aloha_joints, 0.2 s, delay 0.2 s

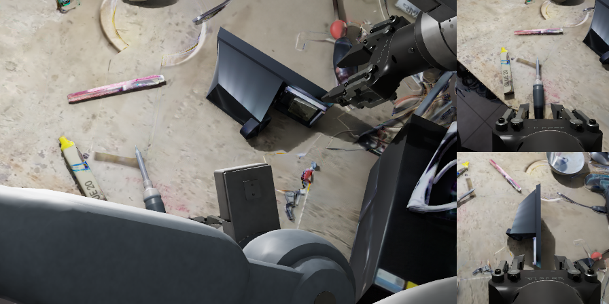R joints 22 39 -82 94 60 -38 -6, 532 -188 119, 33 21 -92, 84 -50 20, 47. L joints 9 -72 76 -99 -104 -23 -85, 394 4 32, 57 11 -82, 19 -98 0, 36. Camera 3 205 870, 48 -28 -83, -14 -96 24
[0.153, -1.264, 1.330, -1.736, -1.808, -0.398, -1.475, 0.35, 0.379, 0.680, -1.425, 1.647, 1.051, -0.668, -0.113, 0.45]

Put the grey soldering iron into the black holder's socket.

[0.129, -1.280, 1.368, -1.706, -1.845, -0.434, -1.449, 0.34, 0.379, 0.680, -1.425, 1.647, 1.051, -0.668, -0.113, 0.45]
